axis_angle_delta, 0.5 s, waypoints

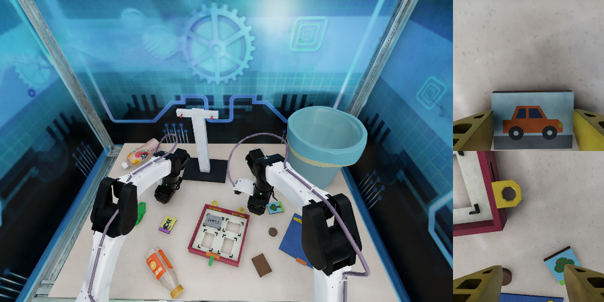R 377 -162 89, 7 4 -100, 94 -34 6, 48. L 466 212 14, 10 32 -94, 94 -34 -1, 61. Camera -42 -63 807, 69 3 -72, 2 -100 -1

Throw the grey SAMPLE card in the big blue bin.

right position: -0.6 6.5 -1.0; rotation: -0.58 0.68 0.45 3.6; gripper: 5.3
left gripper: 2.0
